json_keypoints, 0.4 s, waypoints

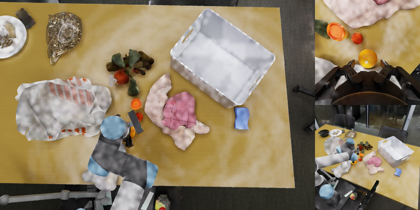R 447 45 65, 0 0 -100, -82 -58 0, 85. Camera 420 -98 1050, 17 2 -99, 16 -99 1
{"arm": {"points": [446.7, 45.0, 184.8, 489.7, 74.9, 64.8, 404.1, 14.3, 64.8]}}

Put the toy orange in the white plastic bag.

{"arm": {"points": [447.2, 44.0, 154.1, 490.4, 73.9, 34.1, 404.6, 13.5, 34.1]}}
